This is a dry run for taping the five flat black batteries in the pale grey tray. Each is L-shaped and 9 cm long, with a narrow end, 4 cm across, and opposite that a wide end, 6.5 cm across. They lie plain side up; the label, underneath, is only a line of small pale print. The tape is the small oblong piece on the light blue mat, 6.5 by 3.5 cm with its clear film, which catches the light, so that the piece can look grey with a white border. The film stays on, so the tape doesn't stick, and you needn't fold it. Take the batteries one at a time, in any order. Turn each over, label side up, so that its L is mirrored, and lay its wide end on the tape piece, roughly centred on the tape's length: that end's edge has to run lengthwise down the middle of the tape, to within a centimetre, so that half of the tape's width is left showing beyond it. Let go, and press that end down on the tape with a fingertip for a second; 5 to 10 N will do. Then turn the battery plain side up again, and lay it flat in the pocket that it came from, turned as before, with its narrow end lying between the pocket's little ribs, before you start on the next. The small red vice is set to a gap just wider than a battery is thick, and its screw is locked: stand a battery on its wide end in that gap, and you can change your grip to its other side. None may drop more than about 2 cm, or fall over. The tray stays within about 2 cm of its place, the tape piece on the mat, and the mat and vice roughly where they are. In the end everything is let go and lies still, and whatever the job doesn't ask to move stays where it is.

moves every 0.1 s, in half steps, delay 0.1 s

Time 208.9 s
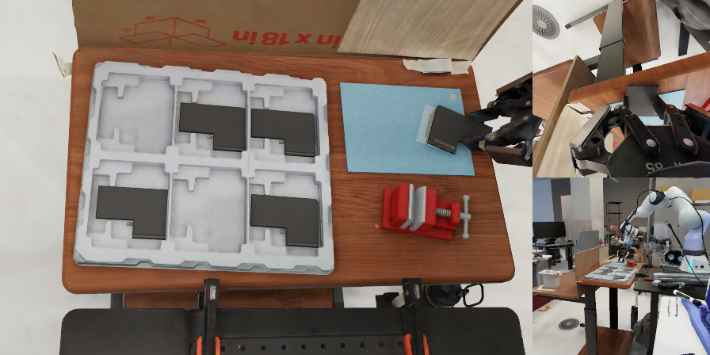C564 R612708367449585515470499405044e595577278

R500498497498500499460
R500494497
R500490497
R500478497498500496490
R500468497498500493490
R499448494495498478490
R498436490490498464490
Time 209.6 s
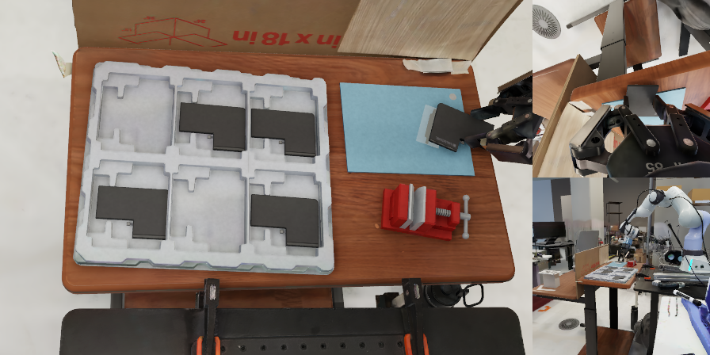C564 R612706368449585516470500404044e594575278

R492422478486496450490
R485412470484496441490
R477408456484496436490
R470406445486496438490
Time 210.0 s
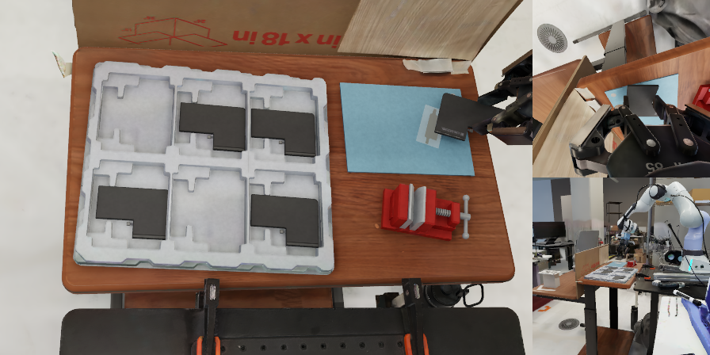C564 R611697368467594510473501404044e585566277

R464414433488498439490
R462422423489498437490
R460436422490498438490
R456448424492496440490
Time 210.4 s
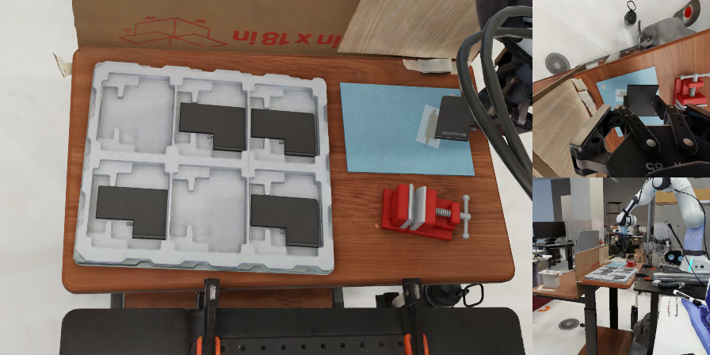C564 R606686362496600501476500403044e569554271

R454462427494496441490
R454474432495496442490
R454482435495496442490
R455486441497494443490
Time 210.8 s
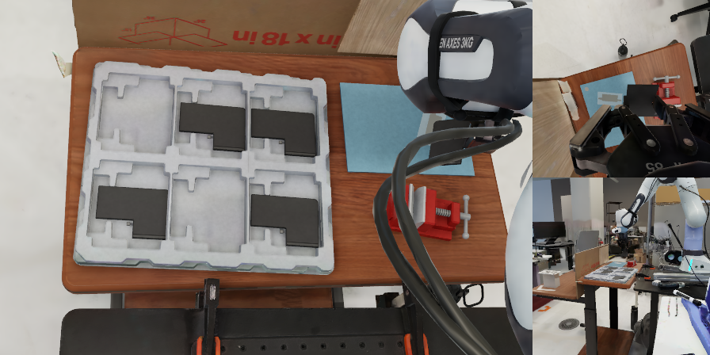C564 R599681351526596494479500402044e558547264

R455486441495494445490
R457484442494496444490
R463480447494496444490
R468478457495494442490
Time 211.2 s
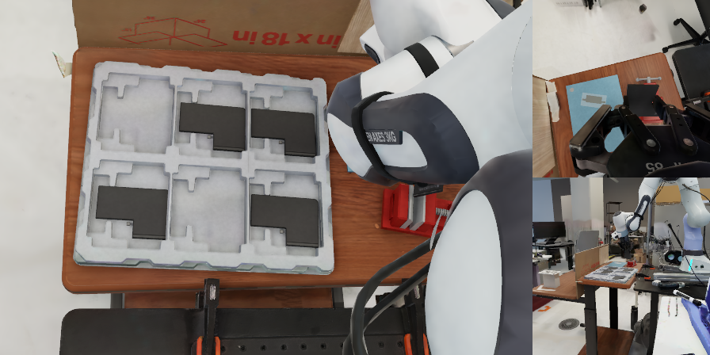C564 R590682341554584490482499402044e549545261

R484478475498496458490
R493482484498494455490
R500486490496494451490
R505488497495494445490
